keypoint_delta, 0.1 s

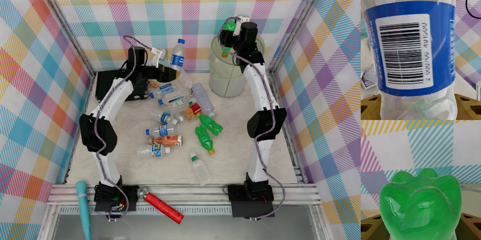R 216 585 789, -15 22 96, 98 13 12, 56. L -37 660 621, 88 34 32, 46 -52 -72, 57. Camera 970, -1 87 50, 100 2 0

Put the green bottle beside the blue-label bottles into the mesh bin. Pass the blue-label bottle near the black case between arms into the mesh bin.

R510515507532520501486510492 L525505508498477493534464460
